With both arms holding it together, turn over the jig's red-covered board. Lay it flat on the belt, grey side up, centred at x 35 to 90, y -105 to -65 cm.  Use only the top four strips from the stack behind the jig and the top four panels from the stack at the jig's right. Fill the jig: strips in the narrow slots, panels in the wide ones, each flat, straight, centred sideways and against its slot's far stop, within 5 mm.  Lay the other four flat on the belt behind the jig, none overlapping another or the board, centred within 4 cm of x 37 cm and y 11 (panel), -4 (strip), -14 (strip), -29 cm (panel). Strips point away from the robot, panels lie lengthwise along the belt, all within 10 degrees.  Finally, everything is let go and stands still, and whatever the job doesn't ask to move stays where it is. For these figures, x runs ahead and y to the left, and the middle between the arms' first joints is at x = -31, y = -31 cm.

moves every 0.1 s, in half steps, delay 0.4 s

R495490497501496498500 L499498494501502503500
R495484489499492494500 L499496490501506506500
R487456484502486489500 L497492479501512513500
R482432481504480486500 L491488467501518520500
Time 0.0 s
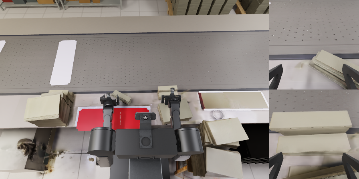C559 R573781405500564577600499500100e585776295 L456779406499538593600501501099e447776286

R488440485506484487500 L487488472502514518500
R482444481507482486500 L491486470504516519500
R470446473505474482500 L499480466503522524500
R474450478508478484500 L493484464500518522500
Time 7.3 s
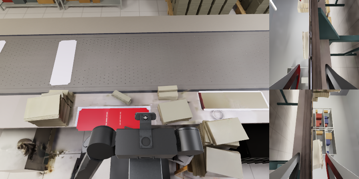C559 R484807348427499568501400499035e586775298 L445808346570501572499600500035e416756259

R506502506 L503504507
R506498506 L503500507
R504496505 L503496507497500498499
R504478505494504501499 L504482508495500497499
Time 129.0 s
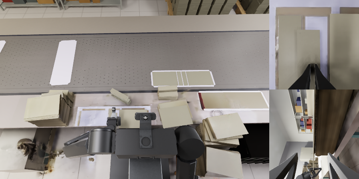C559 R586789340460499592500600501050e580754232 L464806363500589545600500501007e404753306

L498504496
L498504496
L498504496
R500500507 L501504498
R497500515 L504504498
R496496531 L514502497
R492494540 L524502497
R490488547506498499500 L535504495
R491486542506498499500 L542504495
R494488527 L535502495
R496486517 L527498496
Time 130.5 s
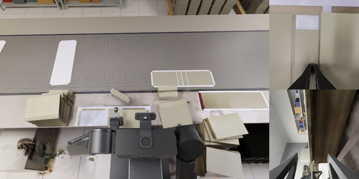C559 R585790346461501592499600499050e580757236 L469806363498590544600500503008e408756308

R499492509 L494460506507504500500
R498492506 L483458500509502501500
R498492503 L477470473507504500514
R498492503 L476480446504504501514
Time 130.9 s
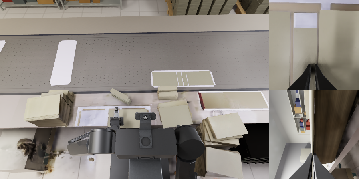C559 R585790346461500592499600499002e580757236 L469806362498591541600501503008e408756309

R499492502 L474490427502502501509
R499480502 L476488431504502501513e473482436
R498468503 L477484434503502499513
R497462501 L475484437503502499508
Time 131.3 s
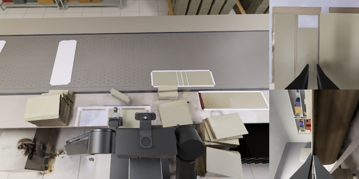C559 R585789347461500592500600500002e580758237 L468802359499590543600500502016e405754307

R498470496 L477480466
R497470493 L484488477504500501505
R495468497 L488492482504500501505
R494460498 L490496479
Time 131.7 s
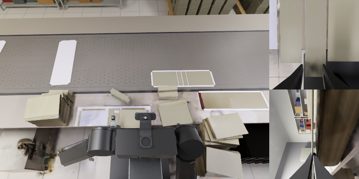C559 R584786349460500592499600500002e580758237 L464804343500591542600500501032e401752295

R494464498 L490496483
R496472495 L487492494e490488479
R497482493 L488490499e491488482
R497484493 L489490502
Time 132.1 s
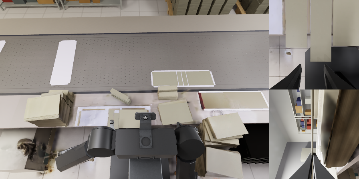C559 R583781349460500592499600500002e580757235 L462804336499590543600500501037e399749289

R499484494 L494488508
R498482496 L492488512
R498480496 L493490510
R499486494 L492490509
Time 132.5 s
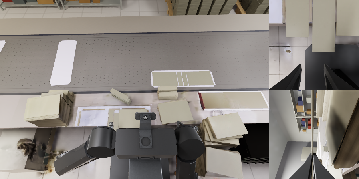C559 R582776350460499592499600501002e580756234 L462806333499591541600500501037e399749285

R500492493 L493492507
R503498492 L494490508
R503498492 L494490508
R502498494 L493490510
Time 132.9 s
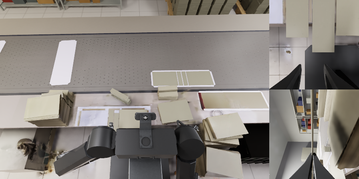C559 R581774350460499592499600501002e580755234 L462806333500590543600500501037e399749284

L495490511
L494490508
L494492508
L497494505
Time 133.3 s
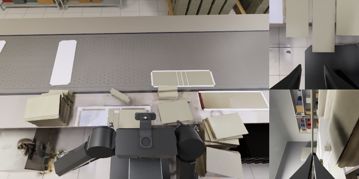C559 R581774349460499591500600500002e580755233 L461806333500590543600500501037e399748284

L499494504
L501496503
hold
hold
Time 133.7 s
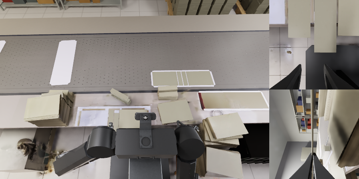C559 R581773349460499591500600500002e580754233 L461805333499590543600501501037e398748284

hold
R486496510 L502508501
R472492517497500501500 L502518501
R447482529496498499500 L500528500
R429474537496496502500 L498534496
R423466542499496504500 L502532494
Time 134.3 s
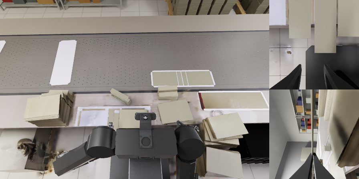C559 R581773349460500592500600500002e580754233 L461805334499590544600500501037e398748284

R424462545501496503500 L506524499
R423464542501496503500 L511518502
R422462544501496503500e489530538 L509510511
R444470533e500522529 L511508509
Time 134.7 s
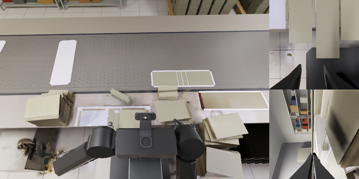C559 R574773353460508591502600492002e579756234 L459807335499589546600501500037e398748284

R444472533502494504500 L509506516
R442482540496496499500 L510508517
R427470552499496502500 L509506526
R447464536505498503500 L511504519
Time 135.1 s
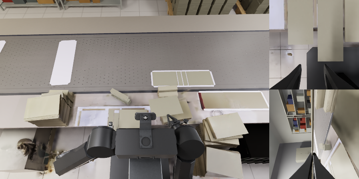C559 R563770360459512591503599488002e577760239 L459809336499590544600502500037e398748284

R450476539502500504500e492526548 L511506512
R449492550496502502500e496532563 L511508512
R432486565498498503500 L511506519
R457488546 L510506514
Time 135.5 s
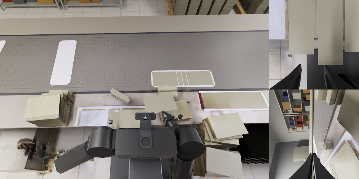C559 R554768366457517589505599484002e576765246 L459809340499589545600502500037e399748287

R455496542498500503500 L512508511
R448508549492504502500e483524568 L512508508
R433500568495502504500e477530591 L512508515
R446496548 L512506511
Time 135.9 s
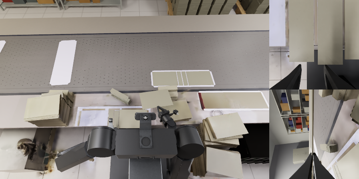C559 R545765375459518589504598482002e574771258 L459809343498589545600502500037e399749289

R451508544495500504500 L511506509
R445516553489504502500 L509506511
R428508567491502503500e469516593 L510504514
R445496550e495510572 L510504514
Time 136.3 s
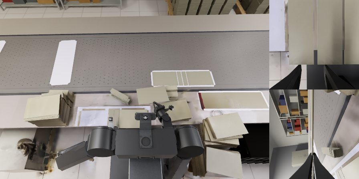C559 R538764384461521590504598479002e572775269 L459809345499590544600501500037e399749290

R445504543496496502500 L509504508
R449518550491500499500 L509504504
R434514566490500501500 L508504498
R443498549e484500571 L509504497
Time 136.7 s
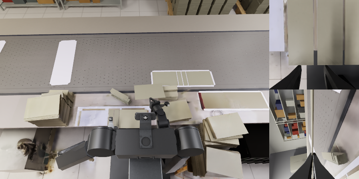C559 R531765393466525591503597474002e567777281 L459809345499590543600501500037e399749291

R447506546493498503500e495498569 L510498492
R453520555491498499500 L510492485
R455522574491502496500 L511486481
R453520574490500501500 L512476489
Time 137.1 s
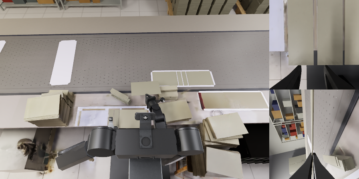C559 R525766402468529590503595470002e564778293 L459809345499590543600501500037e399749290

R457526575491500503500e487486580 L510468499
R468536577490502501500e499482581 L508462513
R478528550492498497500 L505470518e499498509
R485534548491500496500 L506476531501502498513e503502517
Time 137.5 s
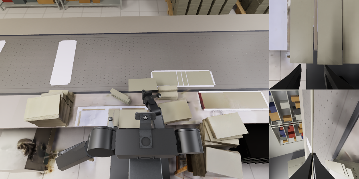C559 R519768412469533589503594466002e562777305 L459807344498590544600501502037e399749290

R483534558491502499500 L504480544498500499513
R478538576489504498500e501472580 L506468569504500498508
R478520555493502500500e510478564 L504476555506498499500
R474524550494496498500 L503486538503498499506
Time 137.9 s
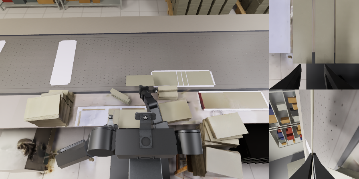C559 R515771424470536588501593462002e560774317 L460801346499590543600501501040e398748294

R487536559492500497500 L507494529498500499506
R483550568488502497500 L507486543
R481542567491502499500 L508492532
R474546557490500501500e499462567 L511504509
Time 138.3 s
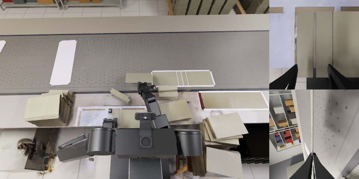C559 R513774435473539588499591459002e560771328 L459795356499590545600501501051e398748300

R470554533489498502500e504470551 L511512498
R479554520493496496500 L512512496
R497550508495498497514 L512510496
R500548500492498497506 L512510496
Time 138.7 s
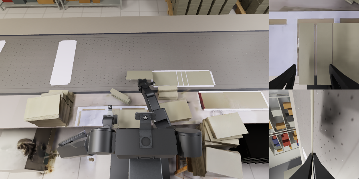C559 R513781447476542587499590456002e560766337 L459792362498589546600502501055e398747304

R496540495492498497506 L509508497
R494540491489498498500e514492514 L504504498
R493544488489498498512e516490516
R500544493493496493511
